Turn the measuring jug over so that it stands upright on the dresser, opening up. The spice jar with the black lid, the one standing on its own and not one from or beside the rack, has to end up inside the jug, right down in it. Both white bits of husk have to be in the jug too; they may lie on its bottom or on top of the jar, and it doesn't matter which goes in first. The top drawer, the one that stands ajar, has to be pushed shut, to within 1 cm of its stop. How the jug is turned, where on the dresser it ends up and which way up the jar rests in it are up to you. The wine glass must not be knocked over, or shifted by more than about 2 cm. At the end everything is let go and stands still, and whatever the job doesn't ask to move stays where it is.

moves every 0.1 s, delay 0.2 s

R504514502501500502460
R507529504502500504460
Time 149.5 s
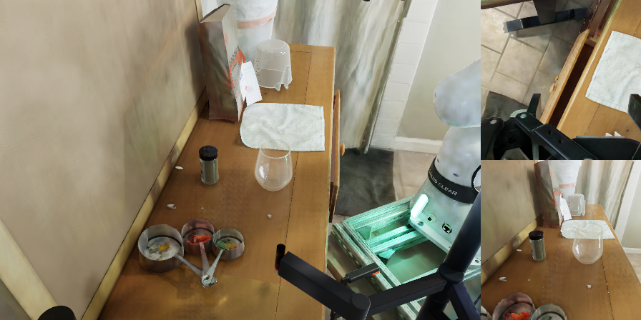C540 R587589499498598479403494478088e630520402

R511542506503501506460
R511539504502500506460
R511541503503500507460
R509542505504500508460
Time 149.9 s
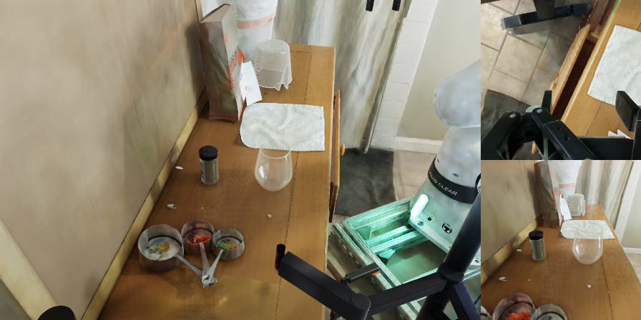C540 R588596501496598480403492479062e630520402

R509546506505500509460
R508538503504499508461
R508539504504499508470
R507540506504500508479
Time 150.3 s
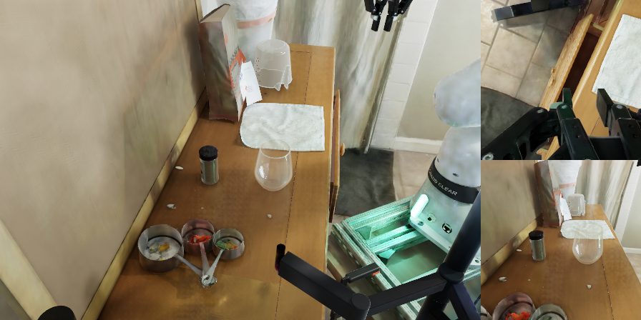C540 R591608504491598483403487480026e631520402

R507544508504500508488
R506538506503500507500
R506540508503499507500
R506541510504499507500
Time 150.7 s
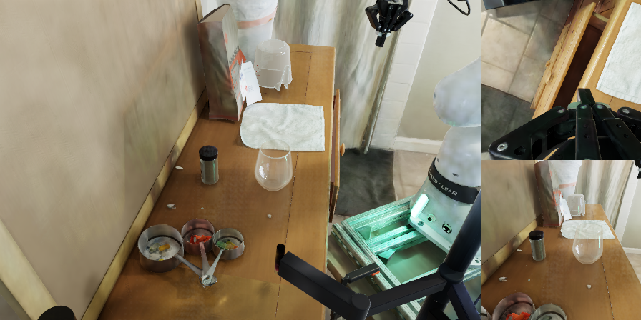C540 R593619506485598486404482480000e632520404

R506546512504500508500
R506538508503500507500
R506540509503500507500
R505541510504500507500
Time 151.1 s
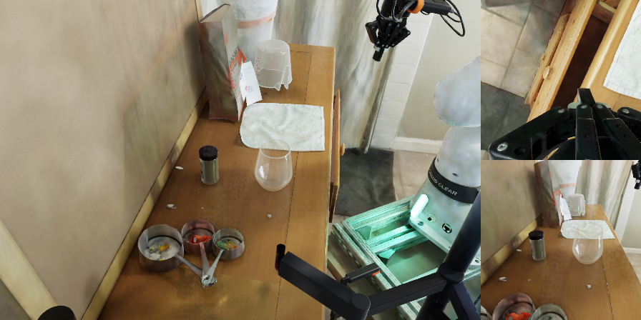C540 R594631509479597489405477480000e631519408

R504545512504499508500
R503538509503499506500
R503540510503499506500
R502541512504499506500
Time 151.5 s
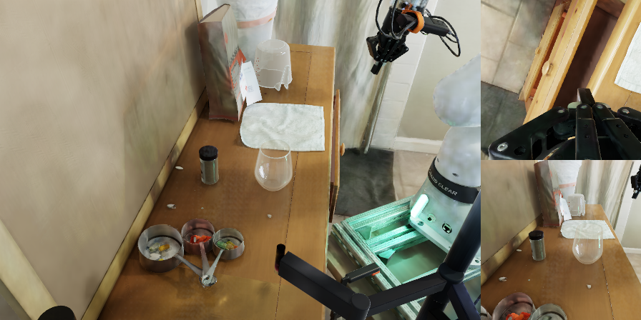C540 R596642512472596492406471480000e629519416

R502546513504499507500
R502539510504499505500
R504541511504499505500
R503542512504499505500
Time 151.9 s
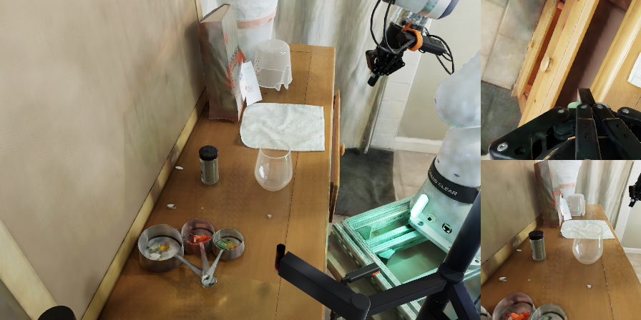C540 R597653516466594495408466480000e626519426

R503545515504499506500
R504538514504499504500
R505540517504499503500
R504542519504499503500
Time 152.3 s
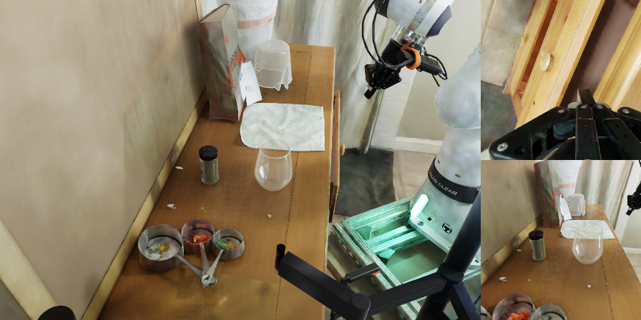C540 R597665517460591498411460479000e621521438

R503546521505499505500
R504540518504499503500
R504542517504499503500
R502544518503499505500
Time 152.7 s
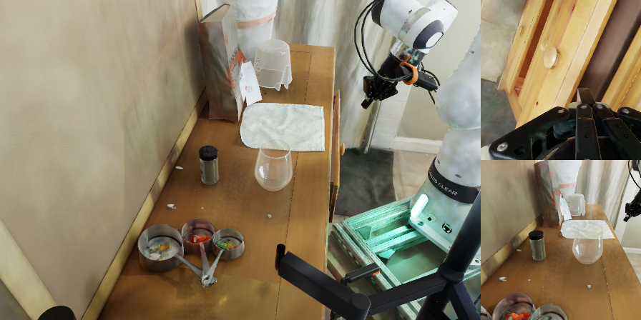C540 R597676521455589501413456479000e615525450

R501546520504499506500
R501538517503499506500
R501540517503499506500
R498542518504499507500
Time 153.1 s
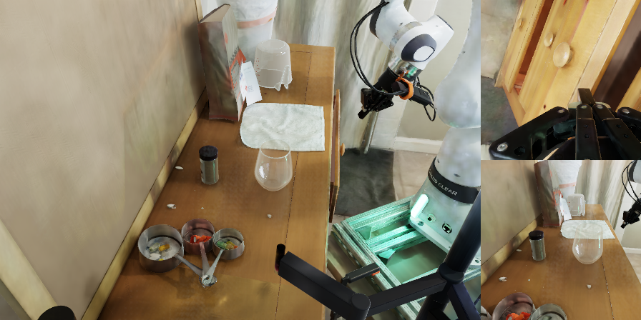C540 R598688525452588504414454478000e611532463

R496545520505499508500
R497538517504499506500
R495540517504500507500
R492541518504500508500
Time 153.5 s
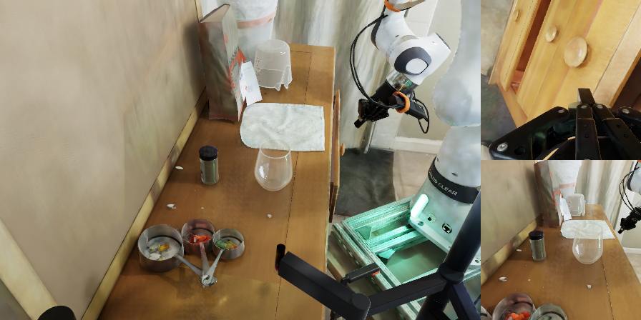C540 R597699529447585506417450477000e609542474

R490541519505500508500
R484536518505500508500
R479531517505500508500
R473519514504500506500
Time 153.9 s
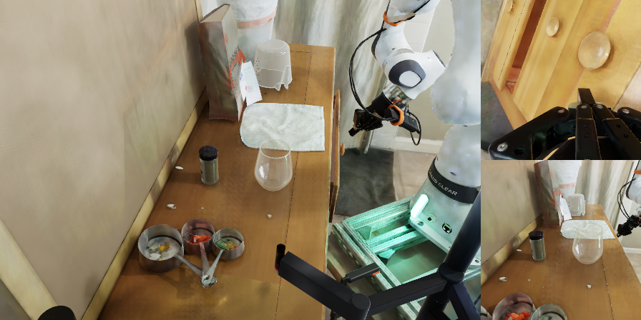C540 R595711533442581509420445476000e609551483

R470510512504499504500
R469503511503499503500
R469499510503499502500
R466498509
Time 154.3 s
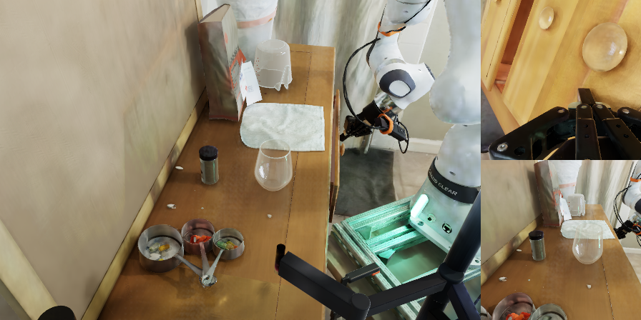C540 R588717536438578511423442475000e608559487

R466498509
R470498508
R474498507
R478498506
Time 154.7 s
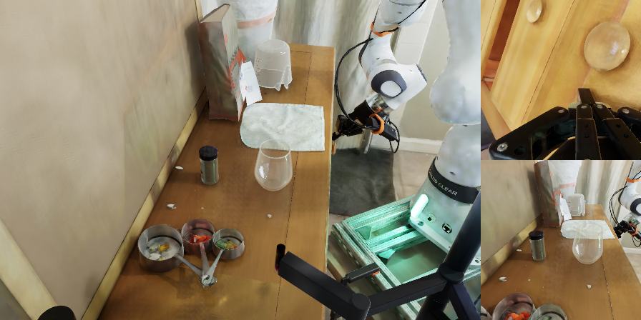C540 R581717538437577511424441474000e606560488

R481498506
R485498505
R486498505
R485498505
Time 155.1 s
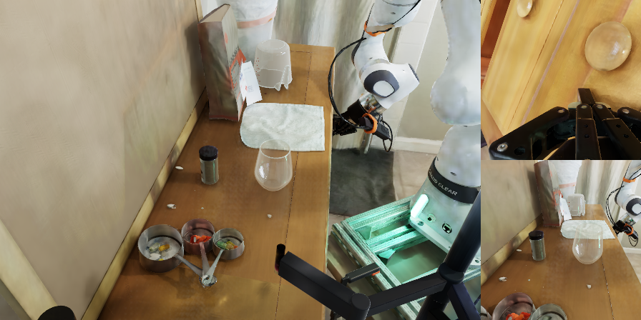C540 R576717539436576511424441472000e604560487

R484498505
R483498505
R485498505
R488498504
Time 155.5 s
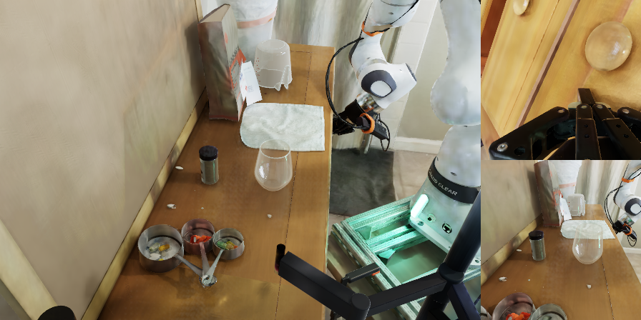C540 R574717539436576511424441472000e604560487

R488498504
R488498504
R488498504
R488498504
R488498504
R488498504
R505484501
R522470497
R532451494
R540435489
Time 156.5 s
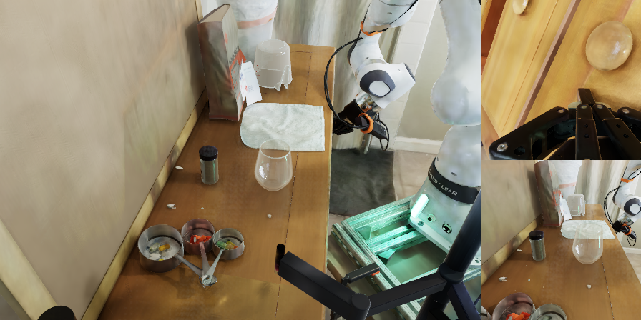C540 R574717540437577512424442472000e604559487

R535420485
R522434483
R515431480
R508430477497500501500
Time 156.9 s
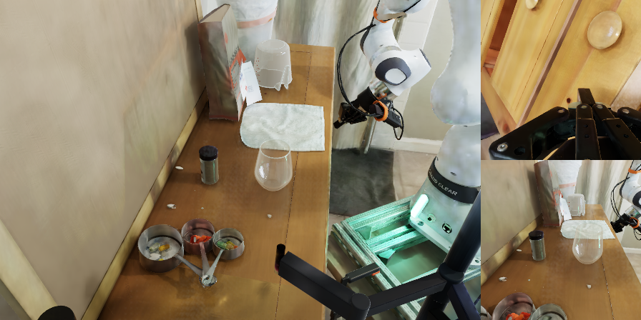C540 R585705541438578513423443472000e608551482

R506425476497500499500
R503426478494498493500
R500431478492497486500
R497435479491496480500
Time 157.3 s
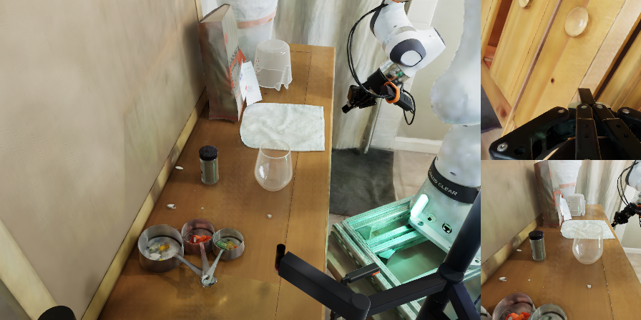C540 R588688539438578511423443473000e612538470

R493438480491496477500
R488436480494497475540
R486433480496498475540
R480431480500499477540
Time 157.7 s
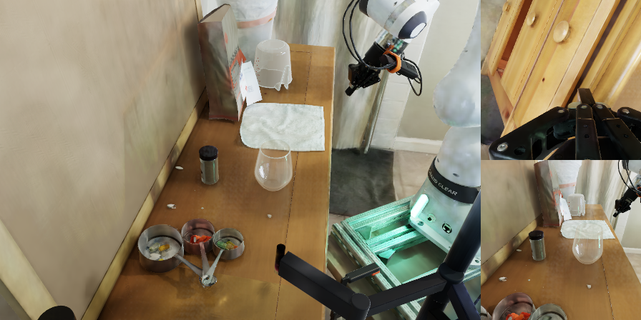C540 R587670536454589499415455473001e613528455

R474430479503500479540
R466435477506500483540
R460441477509500486533
R458454479512501491525
